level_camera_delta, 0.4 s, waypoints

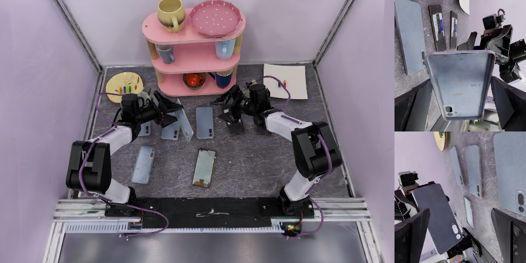R 49 841 537, -75 42 51, 37 91 -20, 85. L -118 823 512, 80 30 52, 31 -95 6, 80. Camera 989, -4 89 46, 100 4 0

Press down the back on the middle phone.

R513461490513488535501 L563462505505527473488
